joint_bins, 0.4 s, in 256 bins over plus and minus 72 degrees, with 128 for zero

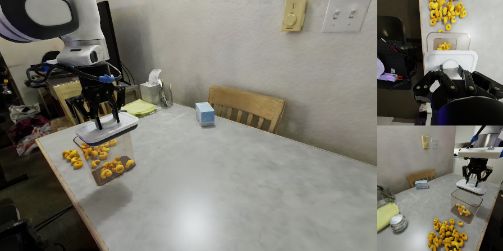R joints 9 -5 0 -141 1 137 95, 464 76 211, 1 1 -100, 100 3 1, 50. Camera 282 -429 440, 63 62 -46, 68 -73 -4

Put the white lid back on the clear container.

129 129 129 129 129 128 129 28
